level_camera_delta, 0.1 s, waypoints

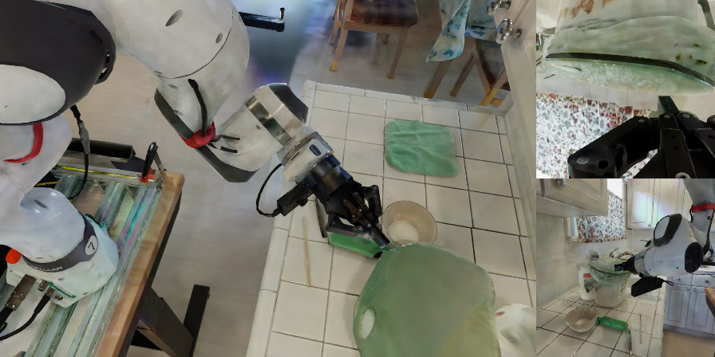R 197 593 267, 64 26 -73, 75 3 66, 0. Camera 831, 0 83 56, 100 0 0

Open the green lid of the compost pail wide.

R505539520505505501499
